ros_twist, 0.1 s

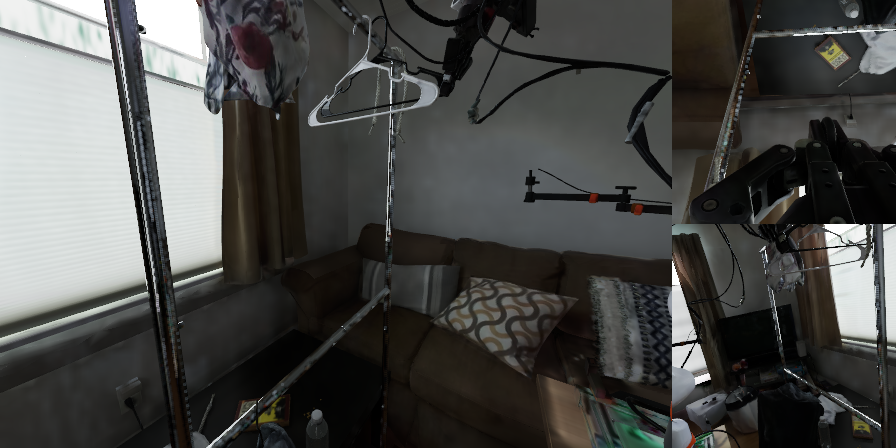R 428 -148 1016, 37 -2 -93, 4 100 0, 6. Camera 271 507 807, 58 -79 -17, -81 -59 -1

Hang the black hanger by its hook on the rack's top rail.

twist: {linear: {x: -0.004, y: -0.001, z: -0.068}, angular: {x: 0.00, y: 0.00, z: 0.00}}
gripper: {position: 0.000}
